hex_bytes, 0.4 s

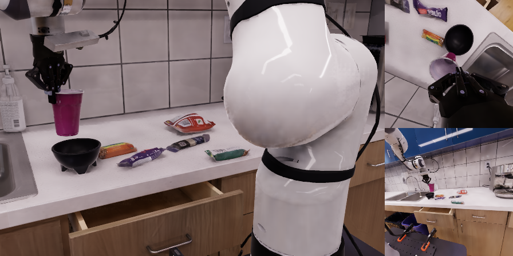R -360 203 929, -5 99 14, -51 10 -86, 5. Camera 568, 0 29 96, 100 0 0

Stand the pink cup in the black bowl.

97391872A8098067FAFFF
